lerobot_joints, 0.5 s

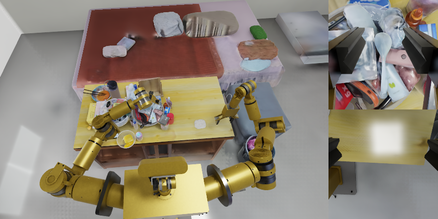R joints -49 41 85 -100 57 134 27, 429 -459 106, 0 0 -100, 4 -100 0, 91. L joints 1 100 -16 -45 -58 83 -46, 607 34 177, 41 -17 -90, -37 -93 0, 46. Camera -166 1 1322, 52 -3 -85, -8 -100 -1
{"right_j1.pos": -48.6, "right_j2.pos": 40.9, "right_j3.pos": 85.1, "right_j4.pos": -100.4, "right_j5.pos": 57.0, "right_j6.pos": 134.3, "right_j7.pos": 27.0, "right_grip.pos": 100, "left_j1.pos": 1.5, "left_j2.pos": 99.8, "left_j3.pos": -15.6, "left_j4.pos": -45.4, "left_j5.pos": -58.2, "left_j6.pos": 83.2, "left_j7.pos": -46.3, "left_grip.pos": 50}

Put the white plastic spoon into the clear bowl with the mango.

{"right_j1.pos": -48.6, "right_j2.pos": 40.9, "right_j3.pos": 85.1, "right_j4.pos": -100.4, "right_j5.pos": 57.0, "right_j6.pos": 134.3, "right_j7.pos": 27.0, "right_grip.pos": 100, "left_j1.pos": 4.6, "left_j2.pos": 99.7, "left_j3.pos": -14.6, "left_j4.pos": -45.0, "left_j5.pos": -56.6, "left_j6.pos": 80.7, "left_j7.pos": -46.8, "left_grip.pos": 52}
